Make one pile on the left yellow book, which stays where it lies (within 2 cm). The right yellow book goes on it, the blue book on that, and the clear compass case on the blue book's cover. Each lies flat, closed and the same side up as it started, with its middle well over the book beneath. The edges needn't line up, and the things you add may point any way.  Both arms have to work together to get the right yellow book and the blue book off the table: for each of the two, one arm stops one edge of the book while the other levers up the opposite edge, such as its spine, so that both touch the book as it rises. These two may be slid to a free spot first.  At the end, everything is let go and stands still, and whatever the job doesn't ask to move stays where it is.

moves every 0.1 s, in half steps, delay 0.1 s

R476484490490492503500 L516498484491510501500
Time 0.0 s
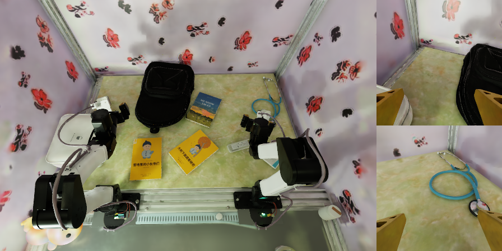C560 R588696375532537587594497466093 L412671375476527593596490528094

R452468480481482504500 L533496467482520506500
R449460480482480506500 L534490466482520506500
R443450482477478506500 L541484461479526508500
R438466475467478506500 L551486459474532509500
R444476473467480506500 L549482465479530508500
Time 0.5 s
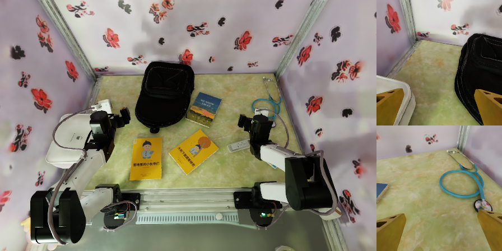C560 R580689372523545587597496477093 L415672368482537591598494521094

R441472468466480507500 L552476463479532508500
R441472461463480507500 L554480459475534510500
R445472463467482506500 L549480462479532508500
R443462462467482506500 L550478457479532508500
R440462457465482505500 L551480451477534509500
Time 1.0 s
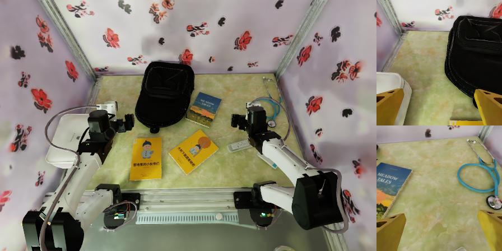C560 R568683368509561579600495492093 L423670361495550587600500505094

R446462462469484505500 L548480456480532509500
R447460459468484503500 L548478454480534509500
R445466453462484502500 L550478450477534509500
R450470457467486502500 L546478455481532508500
R447470457464486501500 L547476452481532508500
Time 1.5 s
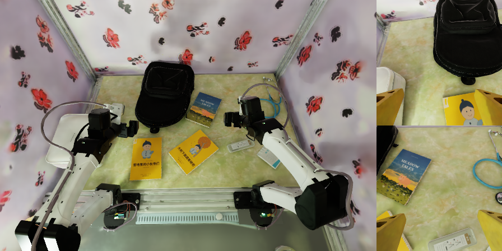C560 R556673363498573568600496507093 L431669354507562578599504487094

R448472451460486499500 L548478446479534508500
R452472456464486498500 L544476452483532507500
R449466453463486497500 L545478449480532507500
R449466445459486495500 L547484445477534509500
R454468452462488495500 L543484450479532508500
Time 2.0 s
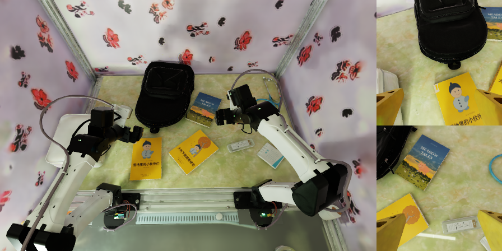C560 R544666358491584553598498520093 L439667346517572567595506470094

R477484460472494495500 L547484445477534509500
R502500464480500497500 L550486435473536510500
R509504471486504498500 L555484432471540511500
R506500481492504499500 L547484435473536510500
R504498488494504499500 L536488440476530507500
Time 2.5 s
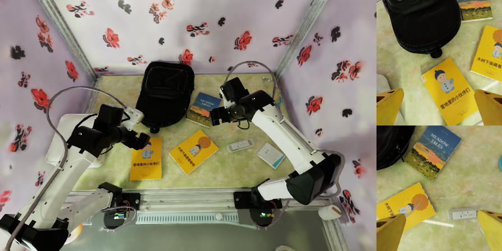C560 R539663354490590542597499525093 L449665337525582552586505450094

R503496490 L522492455482520506500
R501494492 L517490461485518503500
R500494497 L517488466488518504500
R499496498 L521486468490518503500
L521486471490518503500
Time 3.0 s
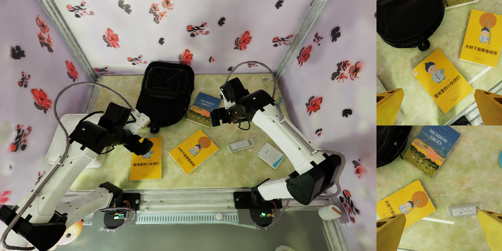C560 R539663353491591540597499523093 L453665330527588540580503440094

L518486473490516503500
L516486474491514501500
L518484473491514501500
L514486475491514501500
L511486480493510500500
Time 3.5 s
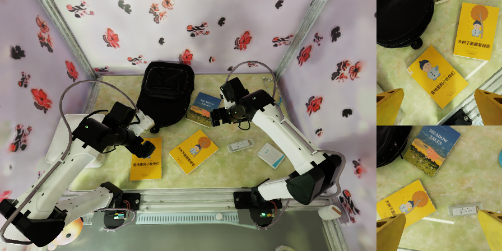C560 R539663352491591540597499523093 L456664327527590534576502435094

L506488484494508499500
L506488484496506498500
L505486487498506497500
L506486488498506497500
L505488489499506498500
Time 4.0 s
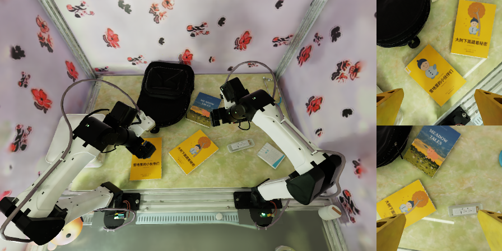C560 R539663352491591540597499523093 L457664326528591532575501433094

L503494493
L501498494
hold
hold
hold
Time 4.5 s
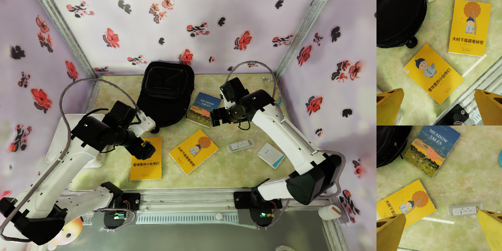C560 R539663352491591540597499523093 L457663325529591530573500432094

hold
R495514503492498506484 L516524498508498497474
R490530507485496513484 L529550496515494497474
R483542507478494518491 L539574497519490496487
R487532506484494516500 L524558513518482497500
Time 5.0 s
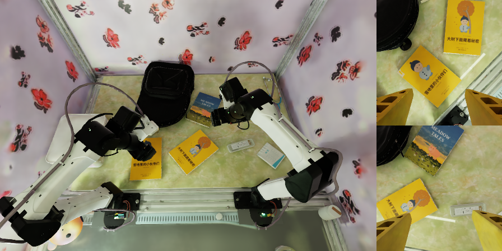C560 R538665353489593536597503523078 L461667321531590530569500428068

R483534504484490519486 L527550528523476491477
R481540504483490522486 L532554531530474486477
R480552507479490525493 L539572521531476485489
R482546503484490519500 L527548525525478487500
R483548500482490520486 L532540531528474480477
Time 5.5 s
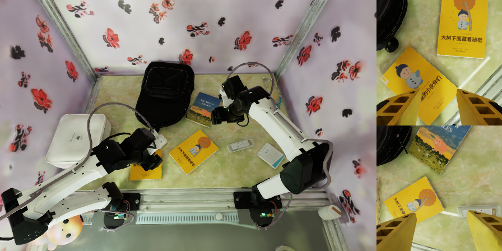C560 R536671355479594526596515523064 L467681318531587537570505429046

R480548499482490523486 L539542534529472475477
R481556501477490526493 L543566523530474474489
R486548498482492520500 L530544525524476478500
R482546496482492523487 L535536529526474471477
R479546495482492527487 L544540530527474466477
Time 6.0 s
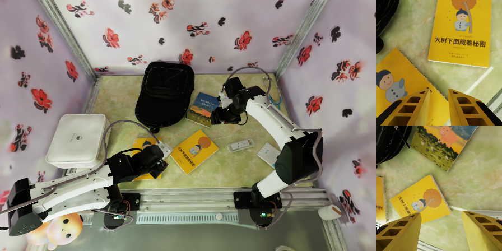C560 R534678356469594515594528522048 L474693318536581547574506433015

R480554497480492531493 L547564521524476465494
R487546495483492524500 L532542524521476471500
R480550497482492530486 L522504531519478472500
R474556499479494537486 L517476534517480476500
R479550495480494531493 L504484527513482484500
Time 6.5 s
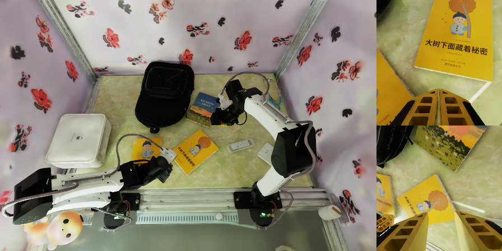C560 R531685358456590506589542519029 L480702318542573554578502437000

R480552492482494533487 L495494521509484489500
R478540493485494535487 L493498517509486491500
R479542495485496535493 L492502513507488495500
R484534492488496528500 L494502509503492498500
R486528490489496525487 L496500505
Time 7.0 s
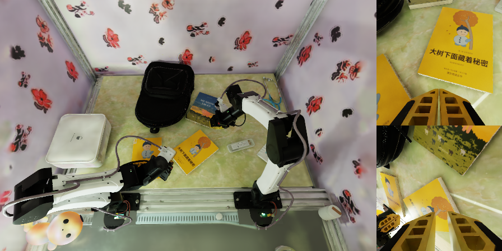C560 R528694359443582497581557514013 L481701321542568560581500442000

R487522489490496524487 L498502501
R489526488490498524500 L496506498
R491528487489498523500 L496504498
R492526486489498523500 L499504498
R492524489489498523500
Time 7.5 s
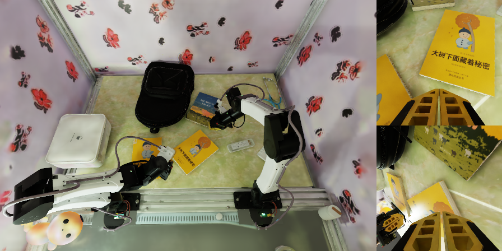C560 R526698360435576494575565511000 L480701321542567561582500443000

R494524487489498523500
R496520483490498517500
R497514482492498513500
R499508481494498512500
R501508480495498511500
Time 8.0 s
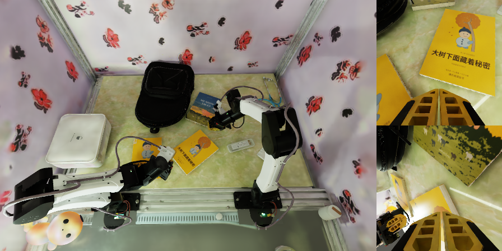C560 R525700361431572493572569509000 L480701321542567561582500443000

R501510480494498509500
R502508479494498509500
R501504484496498508500
R501500492497498507500
R499498496
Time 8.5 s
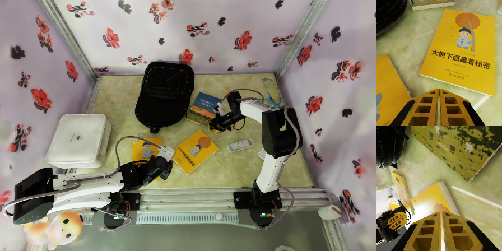C560 R525701359429570491569572508000 L480701321542567561582500443000

hold
hold
R500504497
R500504497
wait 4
R498522497 L504518502502504499500
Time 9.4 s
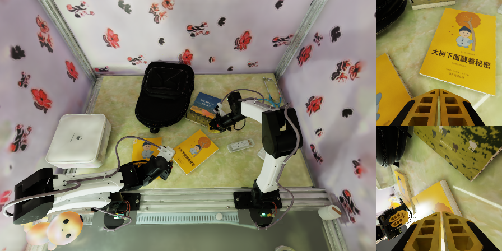C560 R525701359427568491568573508000 L480701321542567561582500443000

R497536495 L505534504
R495540493 L507538503
R492536499 L508536504502504496500
R492526503 L511522509504504492500
R492522506 L511516509506504491500
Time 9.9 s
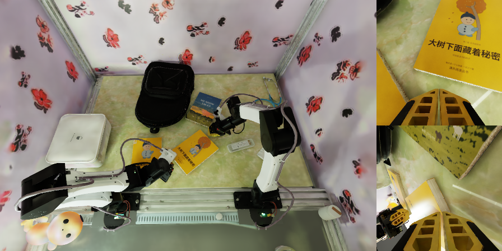C560 R526707357428568489568573507000 L480708321541570559581502442000

R493520505502504499500 L509514509506504491500
R493512505 L507506507505502494500
R492512503 L507506507505502494500
R492514503 L506508508505502494500
R493518500 L505514507504502495500
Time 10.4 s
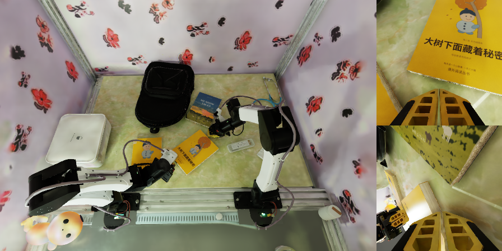C560 R525710357427568491568573508000 L482711321543569559580501440000

R492518499 L502514506
R493512500 L502508506504500495500
R493510500 L497508502
R494510499 L491508501
R496510498 L490508500
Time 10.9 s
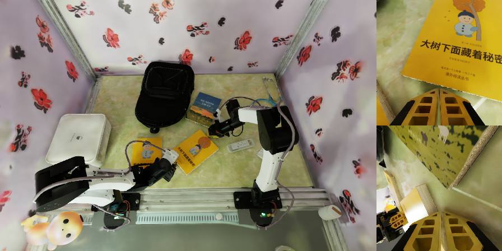C560 R525712357427568492567574508000 L484712322544568559580500440000

R496510498 L490508500
R496510498 L490508500
R498510497 L490508500
R500510497 L490508500
R502510496 L492508499
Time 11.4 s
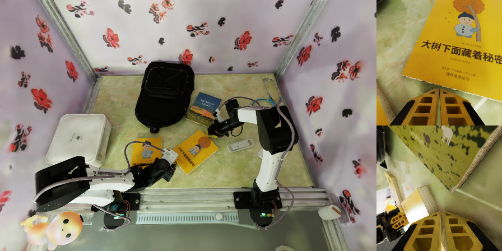C560 R524712358426567492567574508000 L483712322545566560580499440000

R502510496 L493508497
R502510496 L493508497
R502510496 L493508497
R504510495 L493508497
R504510495 L493508497
R502510496 L493506497
R502510496 L493506497
R504510495 L493506497
R504510495 L493506497
R504510495 L493506497
R498508487498498494500 L496504498
R494508477495498493500 L497502500
R489508464489496495500 L505496504500500500500
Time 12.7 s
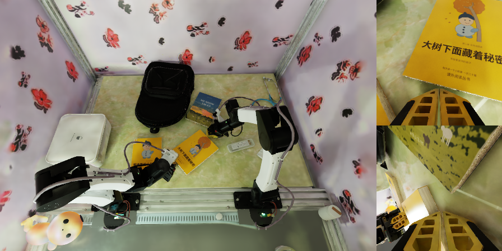C560 R524712358426567492567574507000 L483712323546566560580499440000

R486508453485494496500 L512490506500500497500
R486508446480494497500 L516486508
R485508444480494497500 L517486510502500496500
R483508438479492498500 L520482511503500493500
R483508431476492497500 L523480511503500493500
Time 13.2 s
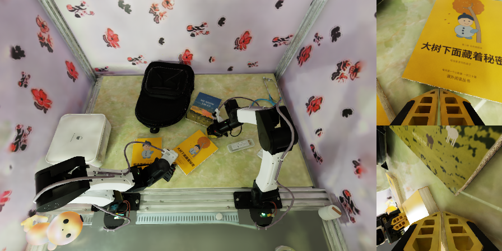C560 R523712358426567493566574507000 L483712323546566560580499440000

R481510425473490500500 L524478513503500490500
R479510419470488499500 L526476513503500490500
R477510413467488499500 L529474514505500489500
R477510409466488500500 L530472515505500489500
R477510409466488500500 L530472515504500488500
R475508413467488499500 L530472515504500488500
R476508414468488500500 L530472515505500489500
R476508414468488500500 L530472515505500489500
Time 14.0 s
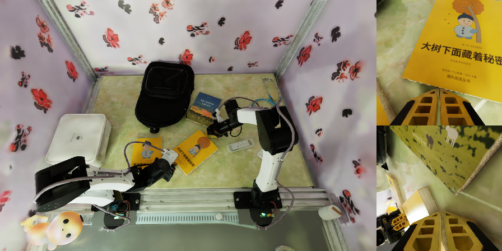C560 R523712358426567493566574507000 L483712323546566560580499440000

R476508414468486500500 L530472515505500489500
R476508414468486500500 L530472515504500488500
R476508414468486500500 L530472515504500488500
R476510411467486499500 L530472515505500489500
R468486424473486507500 L529474514504500488500
R461466435476484512500 L527474510504502488500
R454454439478482518500 L526476509504502488500
R454448442479482519500 L525476507504502488500
R454440439477484526500 L525476507504502488500
R456432435473486531500 L525476507504502488500
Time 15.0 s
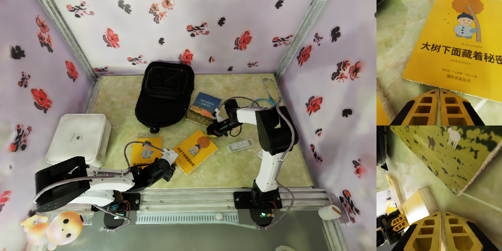C560 R523711358426567494567574507000 L483712323546566560580499440000

R461428435474486536500 L525476507504502488500
R464424435472486540500 L525476507504502488500
R465420434473486541514 L525476507504500488500
R466418436475486540507 L525476507504500488500
R466416438479486539500 L524476510504500488500
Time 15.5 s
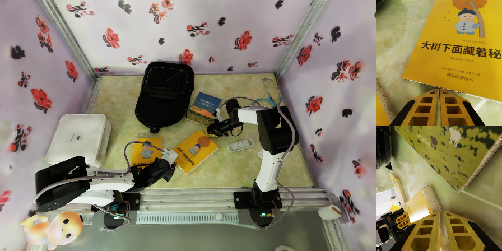C560 R523710358424564493564577505005 L483712323546566560580500440000

R462416439481484538500 L526476509504502488500
R467416440481486538514 L525476507504502488500
R469414439481486538514 L525476507504500488500
R466416438482486537508 L526476509504500488500
R463420438483486534500 L524476510504500488500
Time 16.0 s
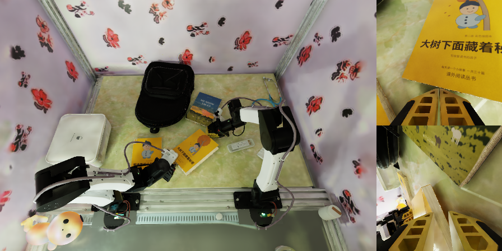C560 R524708357420559492559580503016 L483712323546566560580500440000

R464424439483486532500 L525476507504500488500
R466430438484486529500 L526476509504500488500
R466434438482486527500 L525476507504500488500
R467436440482486527500 L525476507502500486500
R469438439481486526500 L525476507502500486500
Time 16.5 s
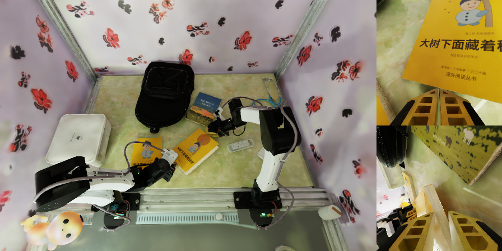C560 R523706357418557492557582504016 L483712323546566560580500440000

R469438439483486524500 L525476507504500488500
R469440439483486524500 L525476507504500488500
R472470439481486518500 L522480507502500489500
R474498440479486512500 L518484504501502492500
R476508439480486509500 L517486503501502492500
R479510449483488507492 L511492502501502494500
R481506459487490506492 L504500499499500498500
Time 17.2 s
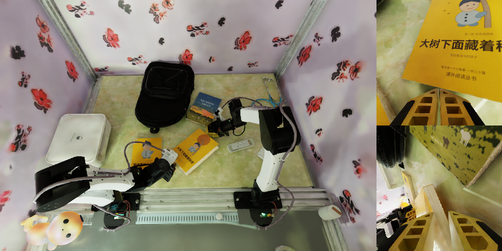C560 R523707358418557492557582503014 L483712323546566560580500440000

R485498472493490505487 L499506496498500501500
R488494486501492504492 L494510495496500505500
R490492490501494504500 L493512493
R492492496502482503500 L491514491496500505500
R497492502504472502500 L491516491495500506500
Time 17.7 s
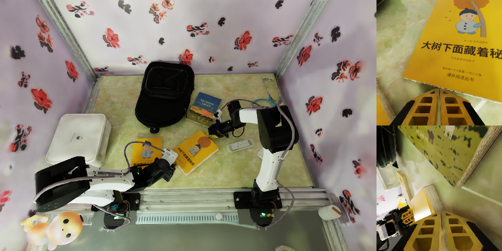C560 R523710357419559491559581503000 L483712323546566560580500440000

R497488502504474502500 L491516491495500506500
R504488499504474499500 L491516491495500506500
R512490496505472497500 L491516491495500506500
R513492501505472497500 L491514491495500506500
R516498501506478498500 L491514491495500506500
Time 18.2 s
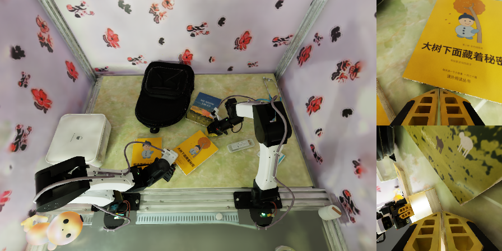C560 R522711359421558480557581512000 L483712323546566560580500440000

R518502497503484498500 L491514491495500506500
R515502497502490499500 L493512493496500505500
R512502496500492497500 L493512493496500505500
R512502496500494497500 L493512493496500505500
R512502496 L491514491496500505500
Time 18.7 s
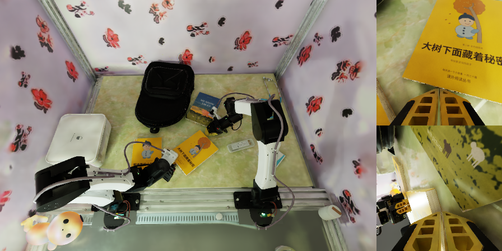C560 R523711359422558476555581518000 L483712323546566560580500440000

R512502496 L491514491496500505500
R510502497 L491514491496500505500
R510502497 L491516491495500506500
R510502497 L491516491495500506500
R510502497 L491516491495500506500
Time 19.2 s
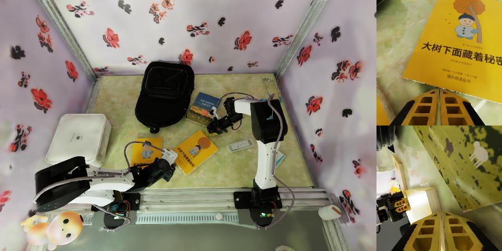C560 R523711359423558474555581520000 L483712323546566560580500440000

R509502499 L491514491495500506500
R504502499 L491514491495500506500
L491514491495500506500
L493512493496500505500
L493512493496500505500
R495502493 L491514491495502506500
R488502486497500500500 L489516491496502508500
R483502476493498500500 L498506497497502502500
R478500466488498501500 L504500499500500500500
R478500462487498502500 L508494501500500497500
R477500460487498502500 L508496501
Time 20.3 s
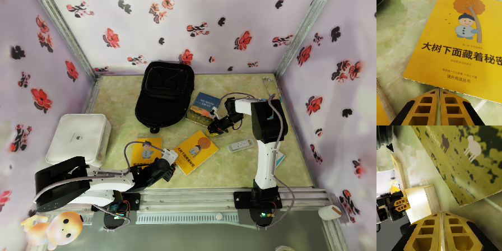C560 R524711358423558474555581519000 L483712323546566560580500439000

R477500457484496502500 L511490502501500494500
R477500457484496502500 L515486504503500493500
R476498456484496502500 L519482506503500490500
R475498451483496500500 L523478508505500489500
R473498445481494501500 L526472509505500487500
R473498445480494502500 L527472510505500487500
R473498445478494501500 L527472510505500487500
R473498445480494502500 L527472510505500487500
R473498445480494502500 L527472510505500487500
R473498445481494501500 L527472510505500487500
R473498445481494501500 L527472510505500487500
R473498445480494502500 L527472510505500487500
R473498445478494501500 L527472510505500487500
R473498445480494502500 L527472510505500487500
R465474451485496506500 L526472509505500487500
R459448456489496513500 L527472510505500487500
R460440455487500516500 L527472510505500487500
